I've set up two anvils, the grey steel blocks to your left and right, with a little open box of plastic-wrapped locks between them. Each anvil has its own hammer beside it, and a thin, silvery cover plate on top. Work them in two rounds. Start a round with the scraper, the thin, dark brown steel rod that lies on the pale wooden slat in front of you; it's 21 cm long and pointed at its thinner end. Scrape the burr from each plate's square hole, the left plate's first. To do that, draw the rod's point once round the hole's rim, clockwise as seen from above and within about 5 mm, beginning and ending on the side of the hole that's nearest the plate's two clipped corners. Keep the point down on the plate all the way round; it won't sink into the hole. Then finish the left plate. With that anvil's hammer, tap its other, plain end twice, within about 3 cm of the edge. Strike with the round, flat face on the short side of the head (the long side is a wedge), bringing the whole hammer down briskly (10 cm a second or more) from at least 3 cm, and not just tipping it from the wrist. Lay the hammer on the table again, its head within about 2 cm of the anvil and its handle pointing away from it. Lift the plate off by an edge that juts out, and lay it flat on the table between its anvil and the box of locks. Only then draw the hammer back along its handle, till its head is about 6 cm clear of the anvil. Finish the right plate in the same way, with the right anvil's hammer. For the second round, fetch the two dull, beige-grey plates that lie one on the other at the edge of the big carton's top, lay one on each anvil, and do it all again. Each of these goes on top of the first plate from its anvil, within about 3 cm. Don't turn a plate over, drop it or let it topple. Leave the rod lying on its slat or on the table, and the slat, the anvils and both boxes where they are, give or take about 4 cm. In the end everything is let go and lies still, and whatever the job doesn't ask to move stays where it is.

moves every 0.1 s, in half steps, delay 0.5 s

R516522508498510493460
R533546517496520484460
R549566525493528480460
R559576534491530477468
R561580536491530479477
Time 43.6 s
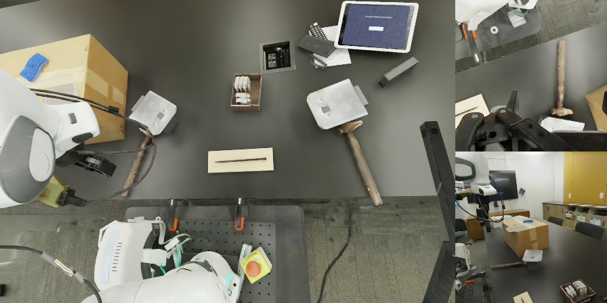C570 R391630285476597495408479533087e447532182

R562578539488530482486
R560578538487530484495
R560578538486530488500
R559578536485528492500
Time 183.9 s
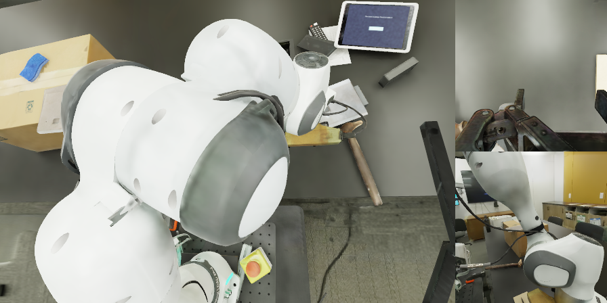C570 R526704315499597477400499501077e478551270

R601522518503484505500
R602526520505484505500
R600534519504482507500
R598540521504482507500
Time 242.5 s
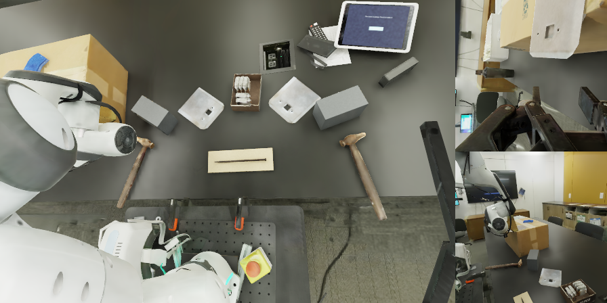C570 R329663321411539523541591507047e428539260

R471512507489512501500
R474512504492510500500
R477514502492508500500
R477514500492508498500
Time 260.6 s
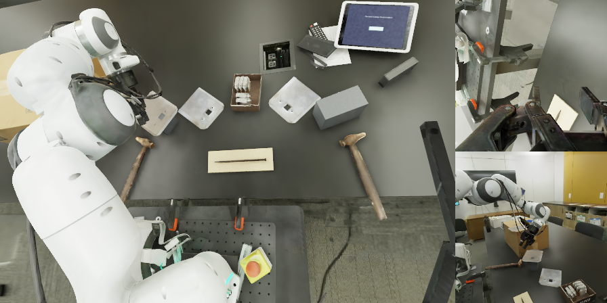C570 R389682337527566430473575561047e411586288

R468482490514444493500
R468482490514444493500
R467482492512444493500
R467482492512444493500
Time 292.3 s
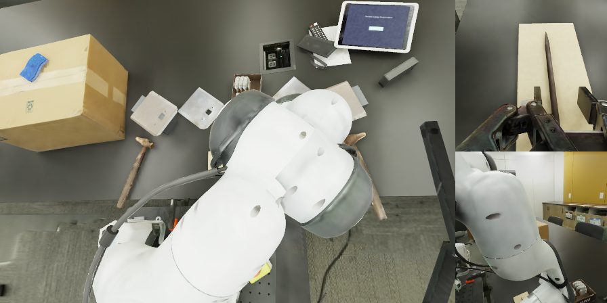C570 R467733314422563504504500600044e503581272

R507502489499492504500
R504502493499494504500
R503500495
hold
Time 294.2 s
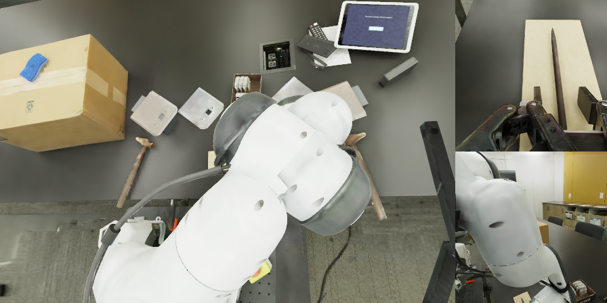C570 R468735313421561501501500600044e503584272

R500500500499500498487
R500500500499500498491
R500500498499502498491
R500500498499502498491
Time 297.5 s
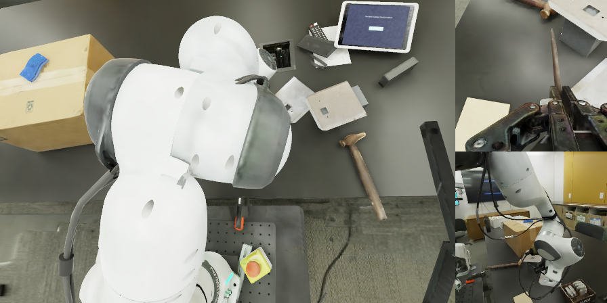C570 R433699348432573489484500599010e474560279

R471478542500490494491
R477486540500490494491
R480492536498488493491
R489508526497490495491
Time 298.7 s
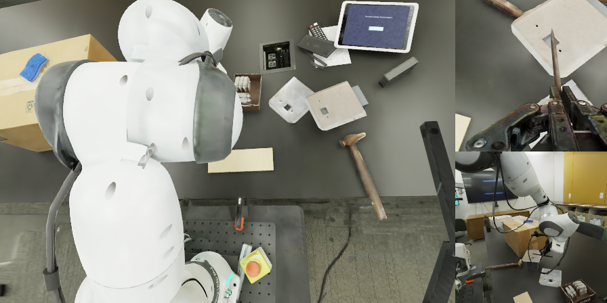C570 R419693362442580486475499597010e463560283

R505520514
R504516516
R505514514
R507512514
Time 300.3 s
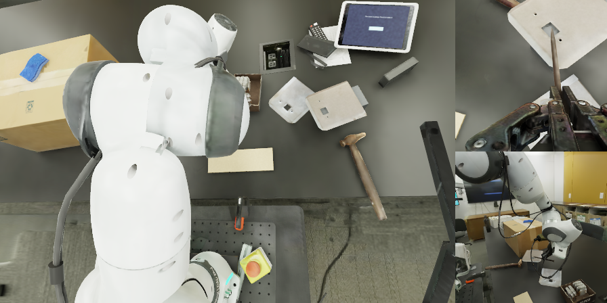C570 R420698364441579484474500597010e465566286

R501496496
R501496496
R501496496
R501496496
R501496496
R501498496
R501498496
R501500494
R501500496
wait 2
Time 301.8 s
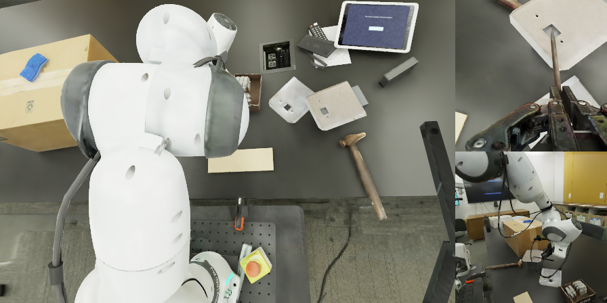C570 R420697363441579484474501597010e464565286

hold
R500500502503498497491
R500502502503498495491
R500504502504500493491
R497504503504500493491
R498504501502500492491
R498504501502500492491
R499504504502500492491
R500504502500502492491
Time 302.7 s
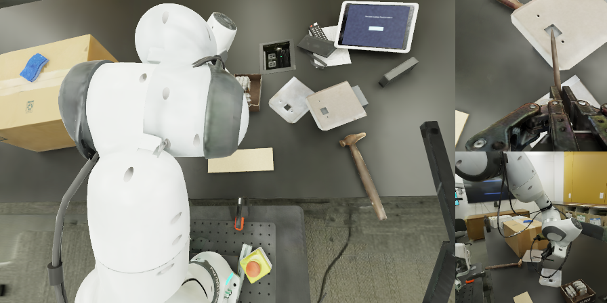C570 R420697363442580484473500596010e464565285

R500504502500502492491
R500502500500502494491
R500500500501500494491
hold
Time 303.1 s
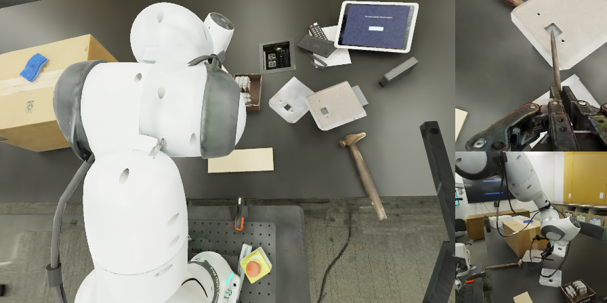C570 R420697363444581485473499596010e463564285

R502500500501500496491
hold
R500502500501500496491
hold
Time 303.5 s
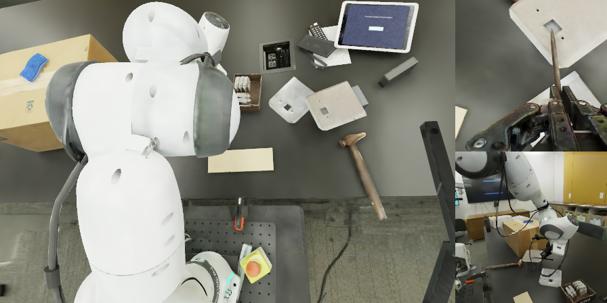C570 R420697363447583485473500596010e462563285

hold
hold
hold
hold
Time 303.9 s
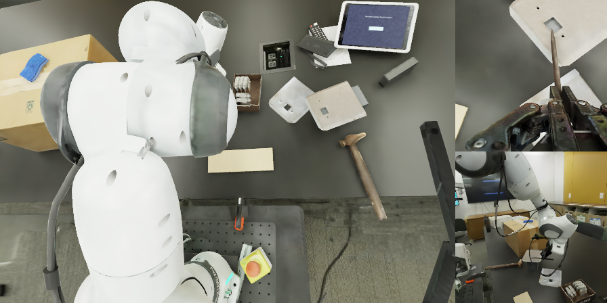C570 R420697363448584486473500596010e461562285

hold
R500500500500500498491
hold
R498500500501500496491
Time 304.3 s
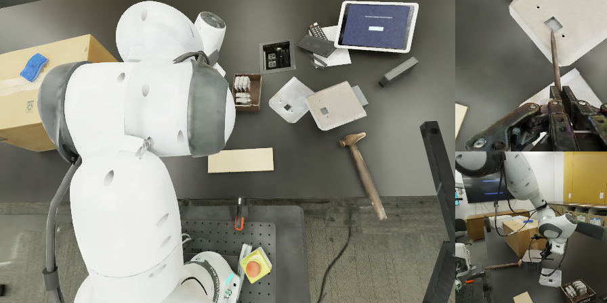C570 R420698363449585486473500596010e460562285

hold
R498500500501500494491
hold
R500500500501500494491
hold
R500500498501500496491
R500500498501500496491
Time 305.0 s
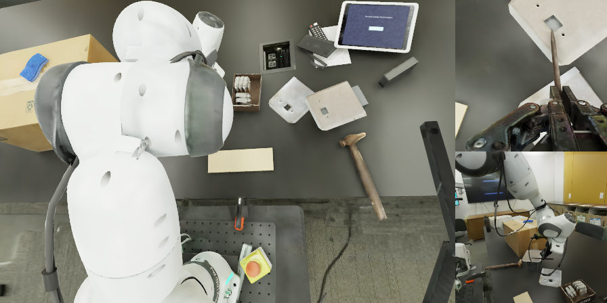C570 R420698363451586486473500596010e460561285

R500502498501498496491
hold
R498502500501498496491
hold
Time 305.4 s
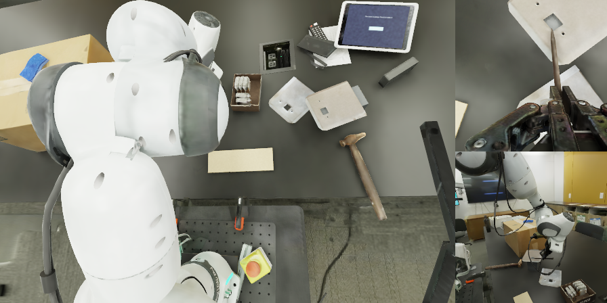C570 R419697363452587487473500596010e459561284

R498500501502498499491
R498500500502496499491
R498500500
R496500499
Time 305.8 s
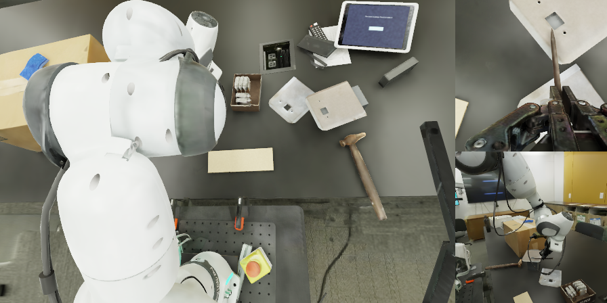C570 R419698363454588487472500596010e458560284

R496502499502496499491
R496502499
R496502499502494499491
R497504497502494499491
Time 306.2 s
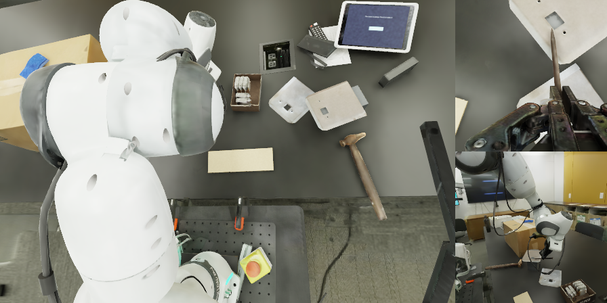C570 R419697363455589487471499596010e457560284

R497504497502494499491
R497504497
R497504497
R497504497502494500491
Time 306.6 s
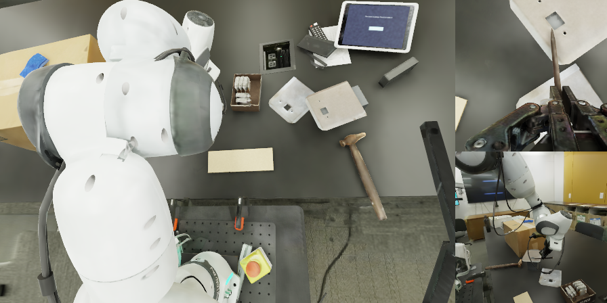C570 R419697363456589487470499595010e457560284

R497504497504494501491
R496502499504494499491
hold
R496502499
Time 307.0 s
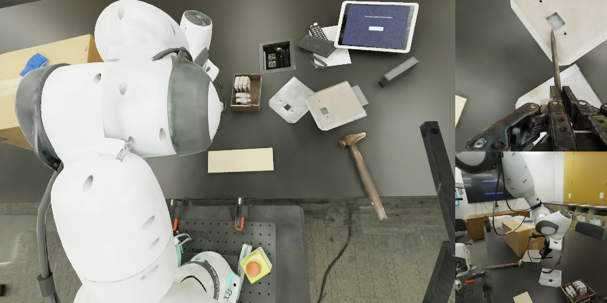C570 R418697363457589487469499595010e456560284

R496502499
R496500499502496500491
hold
R496500499502496499491
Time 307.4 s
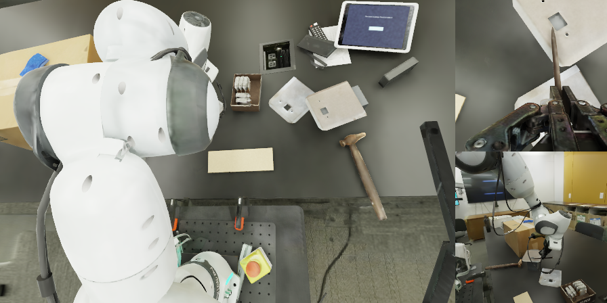C570 R418698363458590488467497594010e456560284

R496500499
R496500499
R496500499500496498491
R496500499
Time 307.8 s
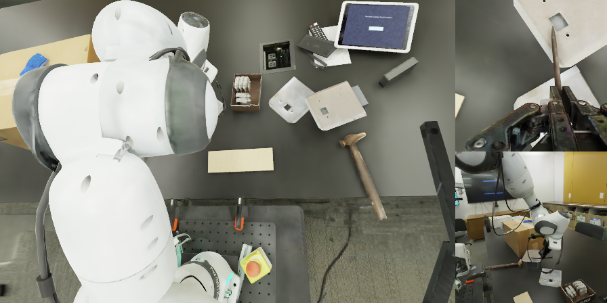C570 R417698363458590488465496594010e456559284

R496500499
R496498499502498500491
hold
R498498501502498499491
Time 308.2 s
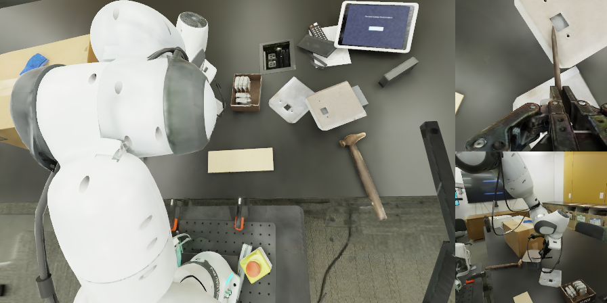C570 R417698363459590488464496593010e455559284

hold
R498498501502496499491
R498500500
R496500499
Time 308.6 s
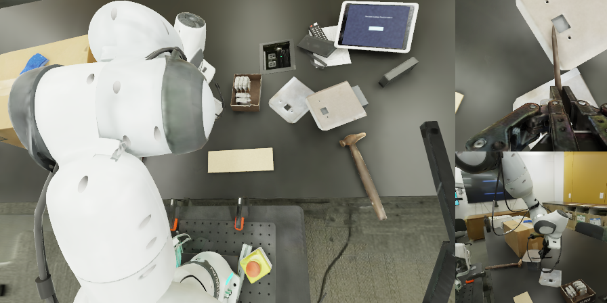C570 R416698363459591488463496593010e455559284

hold
R496500499500498498491
hold
R496500499
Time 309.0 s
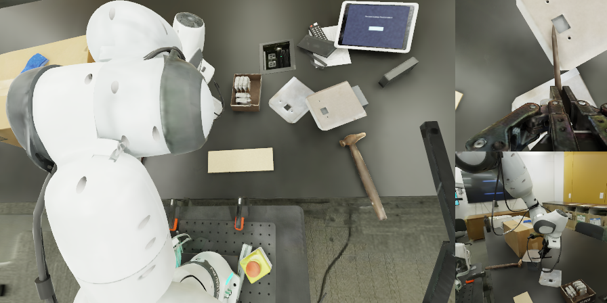C570 R416698363460591488461495592010e455559284

hold
R498500500
R498500500500502498491
R498500500499502496491
hold
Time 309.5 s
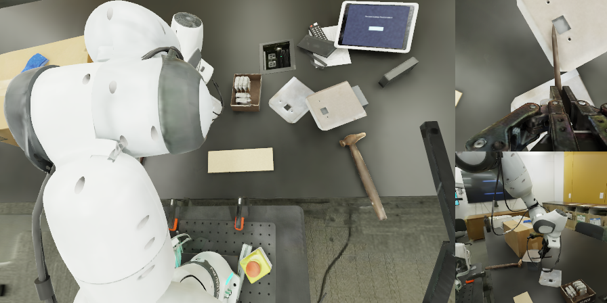C570 R415698363461591488460495592010e454559283

R498500500499504496491
R498502500497506495491
R498502500497508497491
R498502500497508497491
R498502500497508497491
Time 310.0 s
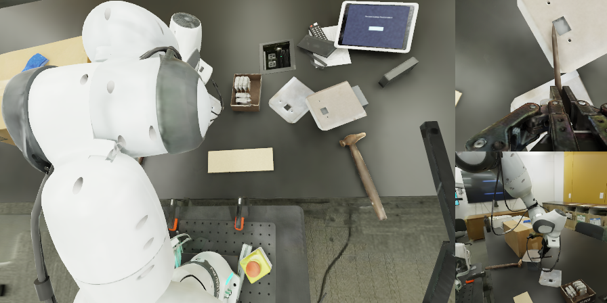C570 R415697363462592488459495591010e454558283

R498502501499506498491
R496502501499506498491
R496502501
R496500501499504498491
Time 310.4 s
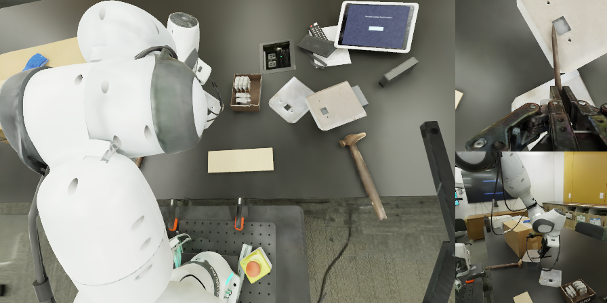C570 R415698362463592488462497592010e453558283

hold
R498498501499504498491
hold
R498498501500504498491
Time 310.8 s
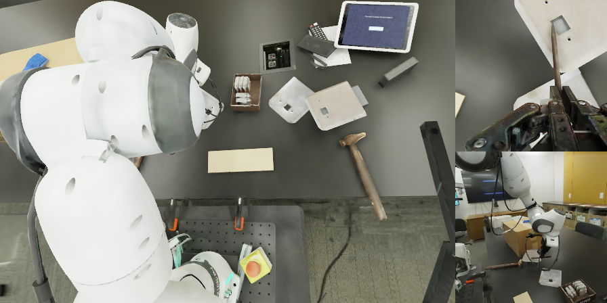C570 R415698362464592488464498593010e452558283

R498498501500504498491
R500498500499506498491
R500498500
R500498500
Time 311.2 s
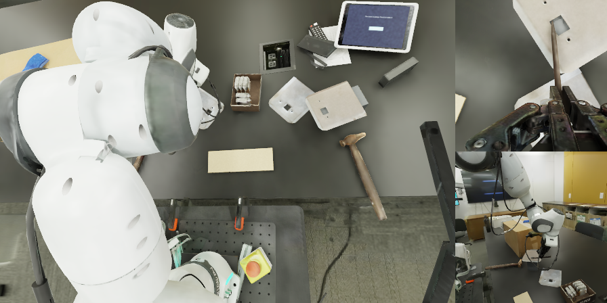C570 R414698362464593488466499594010e451558283

hold
hold
hold
hold
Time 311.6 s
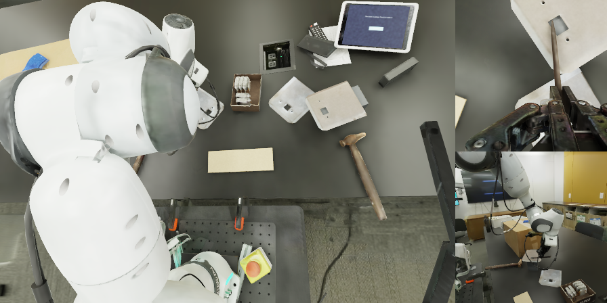C570 R414698362465593489468500595010e451558283

R500498500500502498491
R498498500500504498491
hold
R498498500499504498491
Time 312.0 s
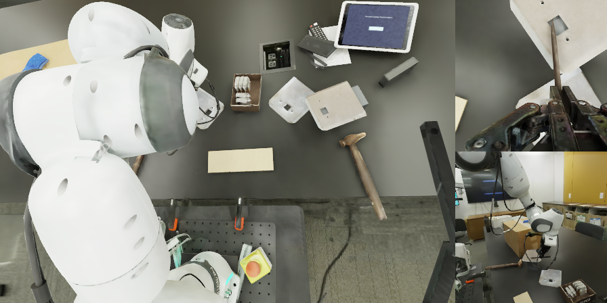C570 R414698362465593489469500595010e450558283

R498500500
R496500499499504498491
hold
R496500499499504498491
hold
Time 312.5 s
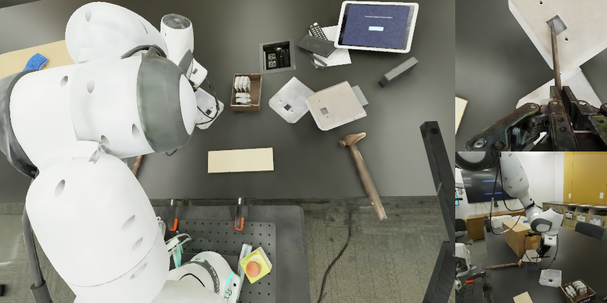C570 R414698362466594489470500596010e450557283

R498500500499504498491
R498502500
R499502498499504498491
R499502498499504498491
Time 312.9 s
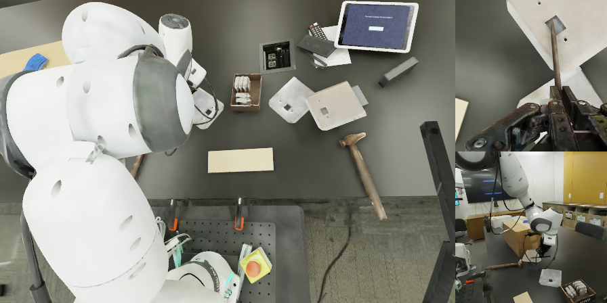C570 R413698362467594489472501596010e449557283

R497502497499506498491
hold
hold
R498502500499504498491
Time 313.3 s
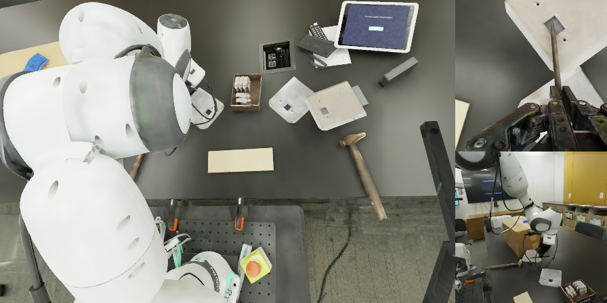C570 R413698362467594489474502596010e448557283

hold
R500502500499504498491
R501502502499504498491
hold
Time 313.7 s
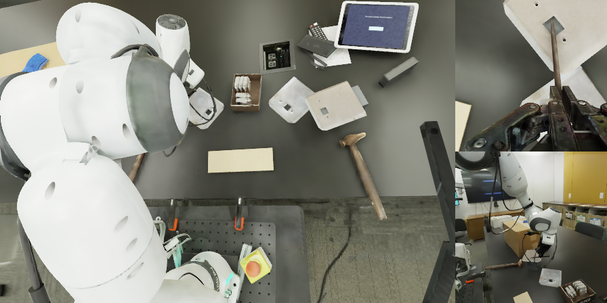C570 R413698362468594490476503597010e448557282

R503502503500504498491
R503502503
R503502503501504496491
R505502503
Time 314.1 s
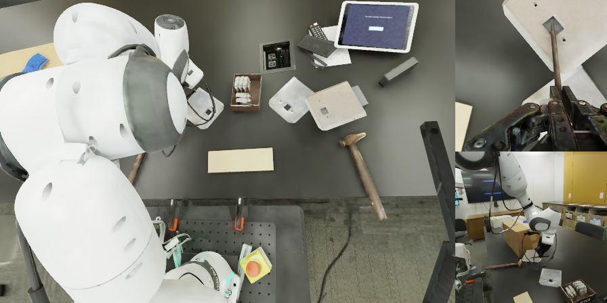C570 R413698362469594490478503597010e447557282

R505500503501504496491
R505500503
R506500501500504498491
R506500501
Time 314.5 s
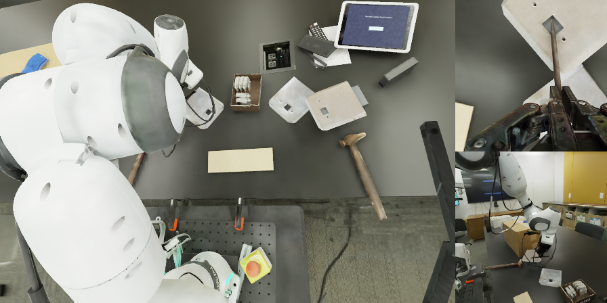C570 R413698362470595490479504598010e447556282

R506498500499504498491
R504498499
R502498499
R502498499499502498491
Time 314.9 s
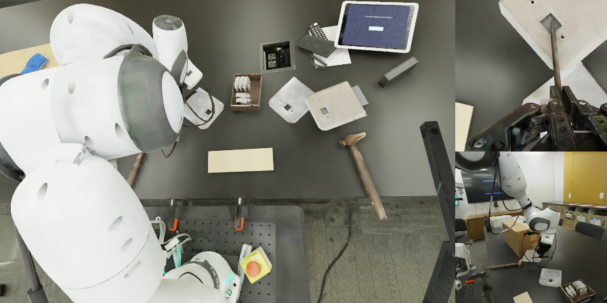C570 R413698362471595491481504598010e446556282

R502498499
R502498499499502498491
R502498499
R504498499500504498491
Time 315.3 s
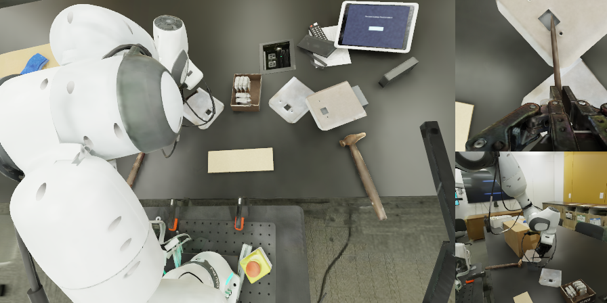C570 R414698362472596491483504598010e446556282

R504498499
hold
R502498499500504498491
hold
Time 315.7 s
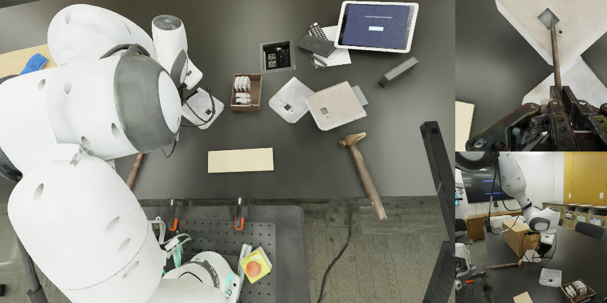C570 R414698363473596491484505599010e446556282

R500500500
R502500500500502498491
hold
R504500501499504498491
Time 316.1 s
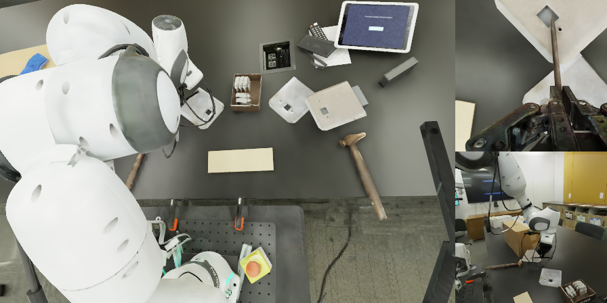C570 R415698363473596492486505599010e445556282

hold
R504500501
R504502501499504498491
R504502501
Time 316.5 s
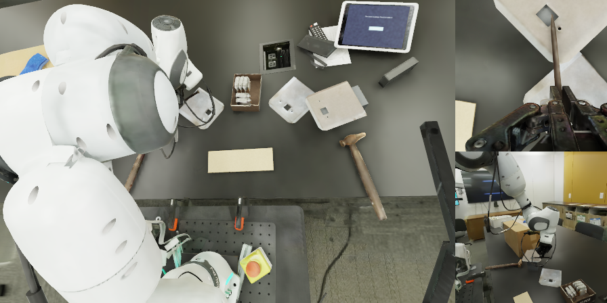C570 R415698362474596492487505599010e445556282

R504502501
R504502501500504498491
R504502501
R504502501501504496491
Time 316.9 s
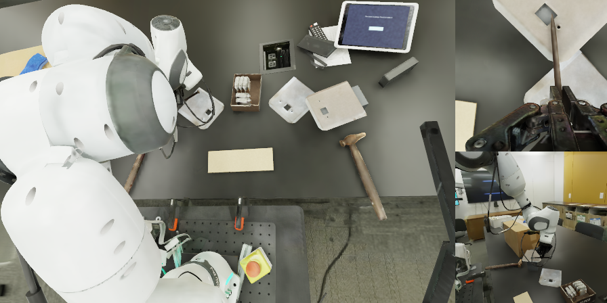C570 R416698363475596492489505599010e445555281

R504502501
R504500501
R505502503500504498491
R505502503
